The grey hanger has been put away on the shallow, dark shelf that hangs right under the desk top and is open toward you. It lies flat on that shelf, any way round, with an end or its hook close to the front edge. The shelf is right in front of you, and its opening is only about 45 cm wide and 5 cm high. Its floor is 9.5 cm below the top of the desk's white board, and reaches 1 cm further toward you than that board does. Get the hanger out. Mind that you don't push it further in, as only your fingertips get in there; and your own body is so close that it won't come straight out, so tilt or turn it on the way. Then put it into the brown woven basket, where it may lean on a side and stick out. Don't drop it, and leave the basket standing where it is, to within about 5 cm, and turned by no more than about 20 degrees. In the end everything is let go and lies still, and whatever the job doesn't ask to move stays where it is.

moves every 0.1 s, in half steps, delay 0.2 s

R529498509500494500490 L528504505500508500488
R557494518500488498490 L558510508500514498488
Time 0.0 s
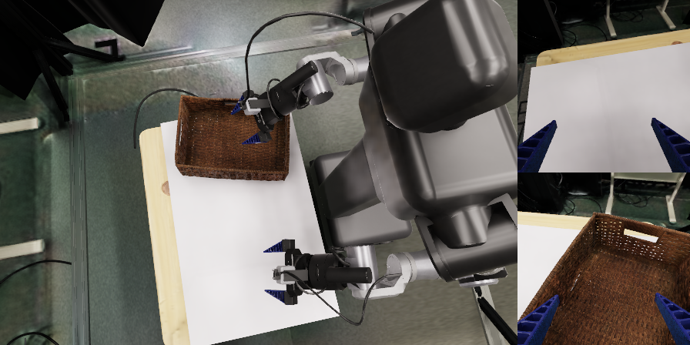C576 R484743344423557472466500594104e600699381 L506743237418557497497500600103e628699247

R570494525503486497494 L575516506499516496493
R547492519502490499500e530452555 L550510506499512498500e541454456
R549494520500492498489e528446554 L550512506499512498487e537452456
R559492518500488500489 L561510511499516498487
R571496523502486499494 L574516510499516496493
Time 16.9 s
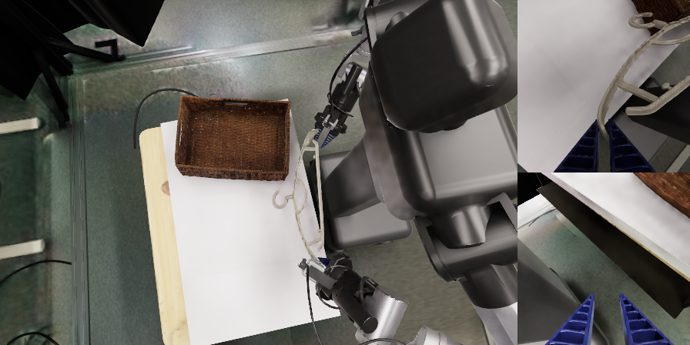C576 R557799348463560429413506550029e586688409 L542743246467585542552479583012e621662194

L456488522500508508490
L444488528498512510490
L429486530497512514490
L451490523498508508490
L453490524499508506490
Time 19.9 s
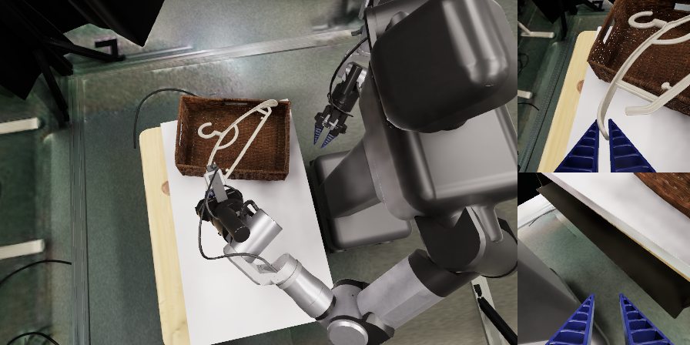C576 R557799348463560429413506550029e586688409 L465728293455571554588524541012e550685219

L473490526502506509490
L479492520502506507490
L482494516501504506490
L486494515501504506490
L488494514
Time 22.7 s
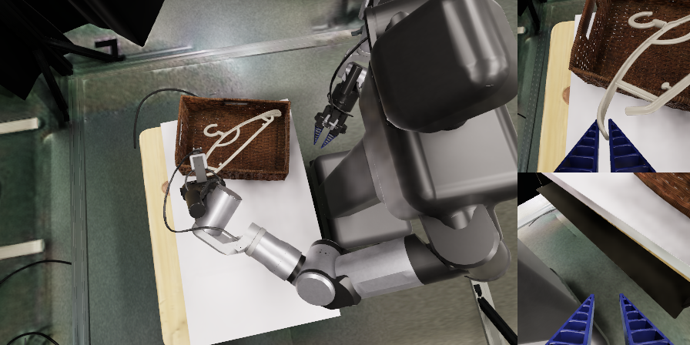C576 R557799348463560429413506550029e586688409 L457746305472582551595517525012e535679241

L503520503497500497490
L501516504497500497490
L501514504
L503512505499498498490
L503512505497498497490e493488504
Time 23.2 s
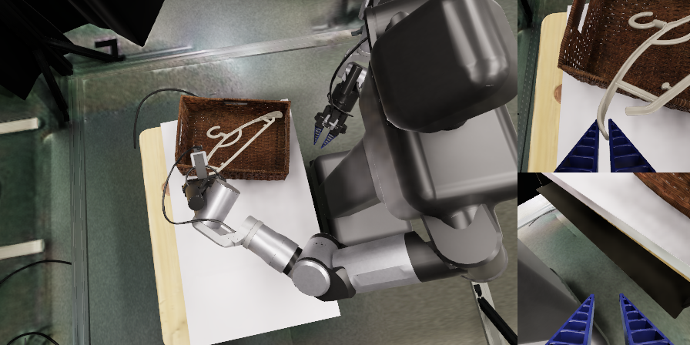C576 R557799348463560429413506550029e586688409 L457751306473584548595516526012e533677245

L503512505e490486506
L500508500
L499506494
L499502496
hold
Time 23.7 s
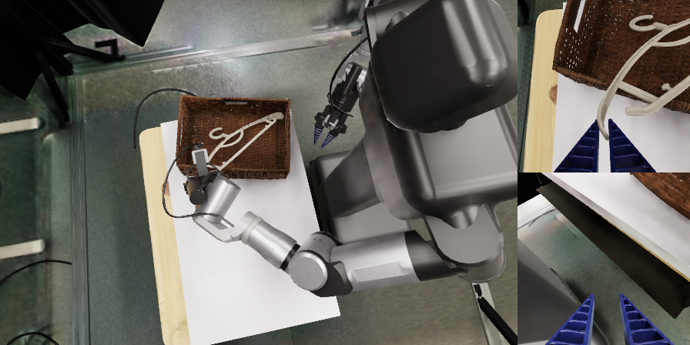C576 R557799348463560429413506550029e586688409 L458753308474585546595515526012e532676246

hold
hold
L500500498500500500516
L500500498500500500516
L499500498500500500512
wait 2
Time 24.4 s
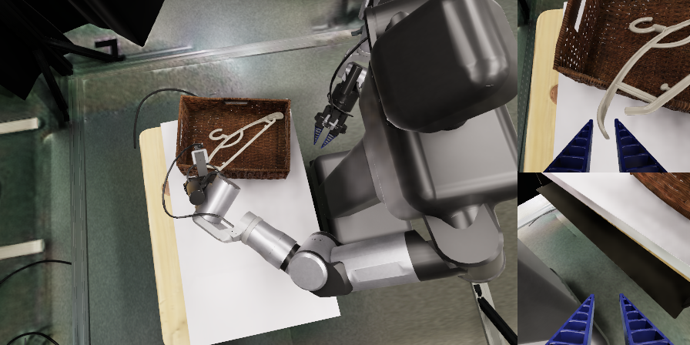C576 R557799348463560429413506550029e586688409 L458753308474585546595515526025e532676246

hold
hold
L507472489
L514446477
L516428469500502500505
L519420472500502500505
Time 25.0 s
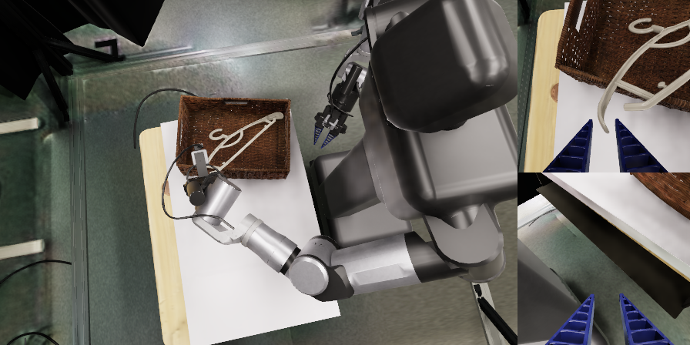C576 R557799348463560429413506550029e586688409 L459748305474585546595515527026e532674241

L518408469500500502512
L520400470500500502509
L512440484500502500505
L501480496
hold
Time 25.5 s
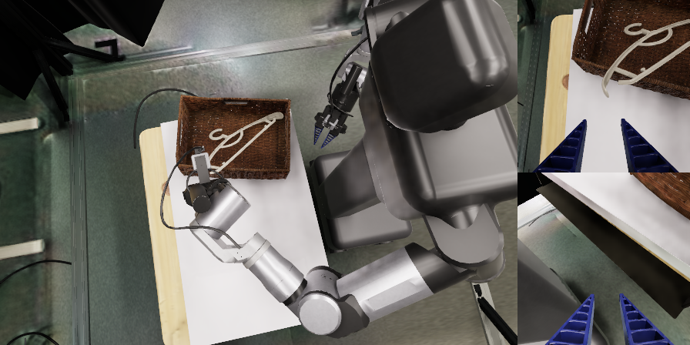C576 R557799348463560429413506550029e586688409 L463729298474585546595515526039e533669228

hold
hold
hold
hold
hold
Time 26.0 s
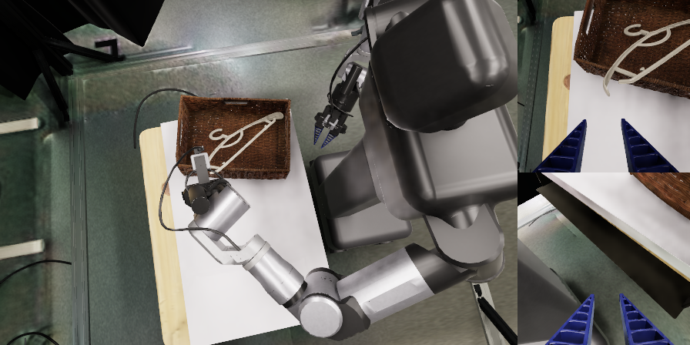C576 R557799348463560429413506550029e586688409 L463728297474585546595515526039e533668227

hold
hold
hold
hold
hold
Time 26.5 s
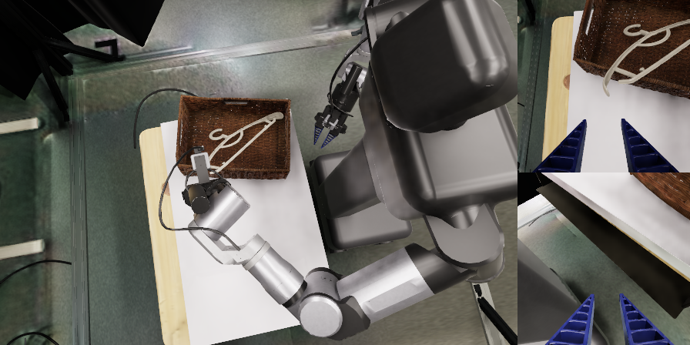C576 R557799348463560429413506550029e586688409 L463728297475585546595515526039e533668228

hold
hold
hold
hold
hold
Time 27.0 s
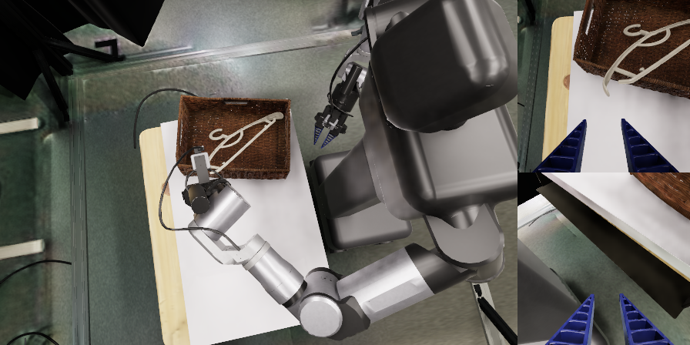C576 R557799348463560429413506550029e586688409 L463728297475585546595515526039e533668228

done
